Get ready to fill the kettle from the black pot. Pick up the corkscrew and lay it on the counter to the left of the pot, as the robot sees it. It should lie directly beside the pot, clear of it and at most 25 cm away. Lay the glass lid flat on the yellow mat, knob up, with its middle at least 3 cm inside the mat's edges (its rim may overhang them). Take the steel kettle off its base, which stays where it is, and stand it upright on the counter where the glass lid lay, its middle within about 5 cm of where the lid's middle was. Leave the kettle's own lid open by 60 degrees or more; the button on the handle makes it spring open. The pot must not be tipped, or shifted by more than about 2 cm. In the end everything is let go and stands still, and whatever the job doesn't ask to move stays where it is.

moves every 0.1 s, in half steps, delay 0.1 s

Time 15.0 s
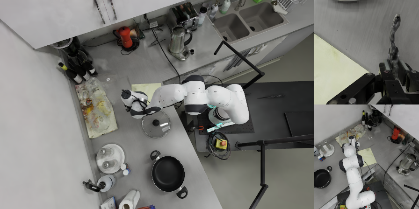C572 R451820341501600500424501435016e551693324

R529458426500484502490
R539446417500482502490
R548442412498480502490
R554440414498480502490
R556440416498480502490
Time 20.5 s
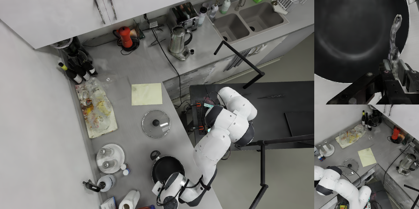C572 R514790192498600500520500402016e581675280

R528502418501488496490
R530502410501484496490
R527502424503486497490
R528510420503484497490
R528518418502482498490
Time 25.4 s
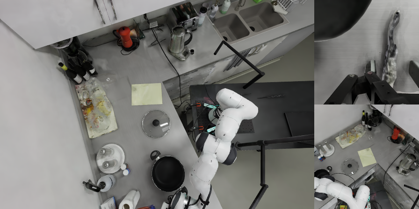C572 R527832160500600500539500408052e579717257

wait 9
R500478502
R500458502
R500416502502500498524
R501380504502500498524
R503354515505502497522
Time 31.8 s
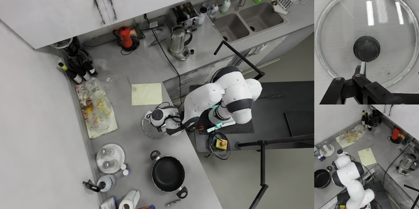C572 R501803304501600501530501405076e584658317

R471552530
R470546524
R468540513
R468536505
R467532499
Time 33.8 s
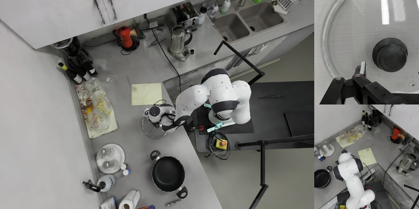C572 R496817312500600501532500405076e573666318

R504494501
R504494501
R504494501
R504494501
R504494501
R504494501
R504494501
R504494501
R506496501
R506496501
R508498502
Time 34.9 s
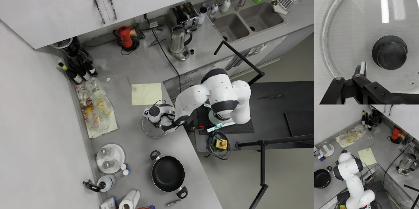C572 R495816311500600500532500405076e573666318

R508500502
R506500501
R504500501
hold
hold
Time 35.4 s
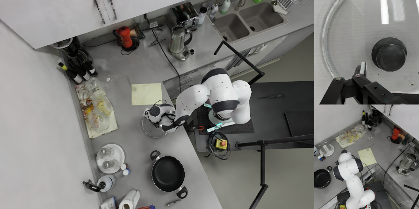C572 R496816311500600500532500405076e573666318

hold
R506512501
R512526501
R512538501
R506546501
R496540499
R488534499
R486526499
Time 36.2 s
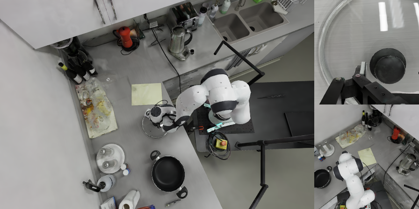C572 R500820312503600501532500405076e572666318

R484520498499500506500
R482516498499500506460
R482516498499500506460
R486516499499500504460
R490514500500500502460
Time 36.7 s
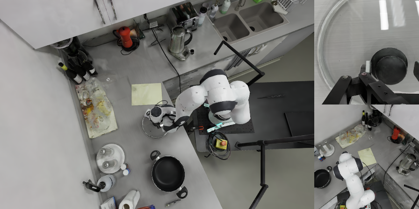C572 R499821312501600500532500405059e571667318

R492508498500500502460
R494502499500500502460
R494498499500500502460
R494498499500500500460
R494498499
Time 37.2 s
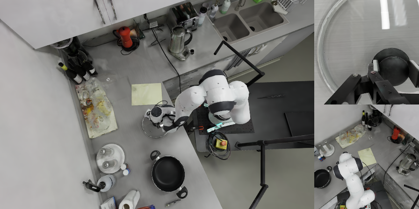C572 R499822312500600500532500405045e570668318

R494498499
R494498499
R494498499
R494480499
R494464499
R496446499
R498430500
R504432499
R508440500
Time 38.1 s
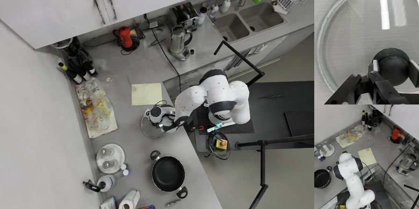C572 R497820312499600500532500405045e571667318

R512452501
R514462501
R516466502
R516468502
R514468501
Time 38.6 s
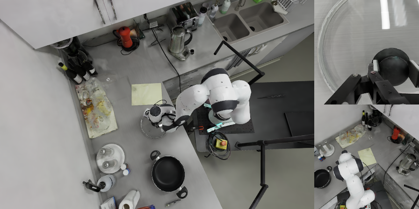C572 R497817311500600500532500405045e573665318

R510474500
R508484502
R506494501
hold
R500506500
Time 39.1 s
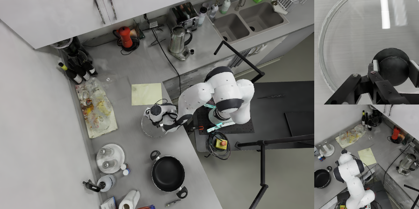C572 R498812311500600500532500405045e577663319

R496506501
R494506501
R494504501
R494504501
R494504499
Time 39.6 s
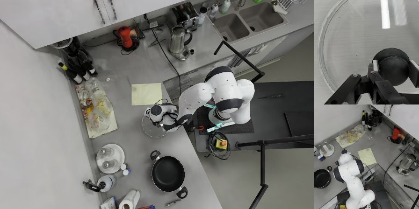C572 R499812312501600500532500405045e577663319

R494504499
R494504499
R488504518
R482502537
R473498564
R469496583
R469494592
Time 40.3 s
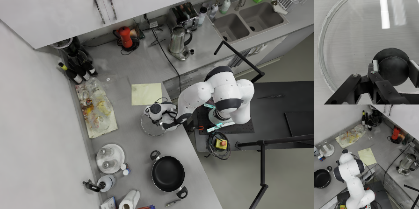C572 R497812316500600501530501405045e576663320

R470496596
R470496596498498498490
R471498594
R477500567
R477502567
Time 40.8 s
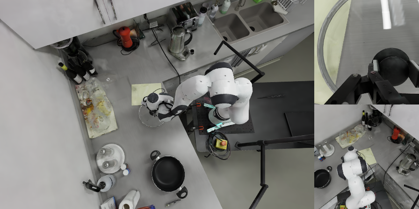C572 R492811334499600502529502404045e575664325

R475502568495498497490
R472502580495498497490
R475502564494498499490
R475504568494498499490
R472506570494498499490
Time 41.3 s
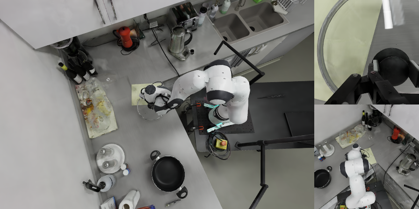C572 R488810348499600503529503404045e572666330

R468506577492500498490
R474506560492500498490
R473506566492500498490
R470506569492498498490
R467506577492498498490
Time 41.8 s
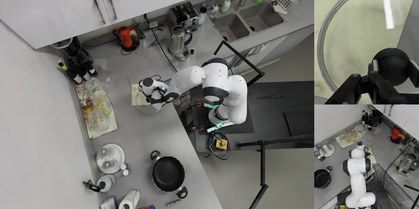C572 R484810363500600503528503404045e569669335

R472506561492498498490
R471512565492498498490
R472516563492498500490
R470518563492500500490
R473518556492500500490
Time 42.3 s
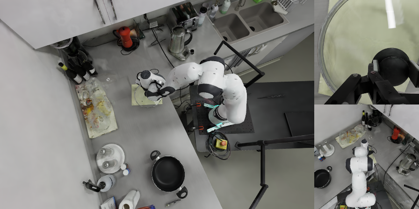C572 R480810376500600503528503404045e567673340

R478528536492498500490
R484534517492498500490
R487538503492498500490
R488538497492498500490
R488532497491498502490
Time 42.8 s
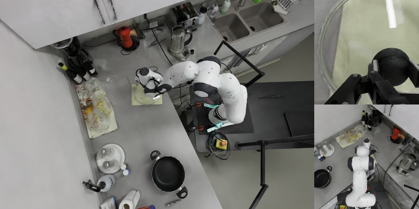C572 R479815382501600503528503404045e563678343

R486528497493498503490
R486524497493498503490
R486524497493498505490
R486524497493498505490
R488520497493498505490
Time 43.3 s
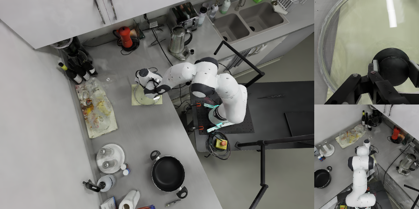C572 R479819382502600503528502404045e562680344

R486514497493498505490
R486510497492498507490
R486508497494498507490
R486506497494498507531
R488506497494498507531
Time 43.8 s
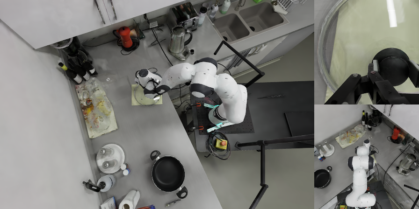C572 R479820382502600503528502404045e561681344

R491506496495498505531
R497508497495500503524
R503512495496500501514
R505514495498500500505
R505512497
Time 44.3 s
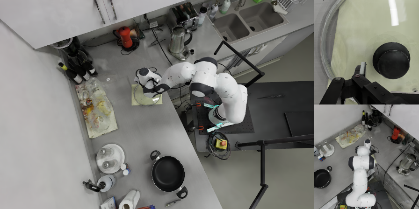C572 R477819382499600500528501404077e561681345

R505510497
R503506497
hold
hold
hold
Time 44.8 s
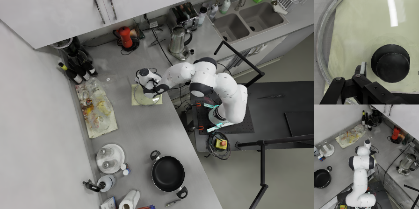C572 R477821382500600500529500404076e561682345

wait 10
R502498502
R502498502
R502498502
R503498503
R502498502
hold
hold
hold
R502476498
R502456500
R509416506
R518382512
R543370538496500499492
R562370563495500503492
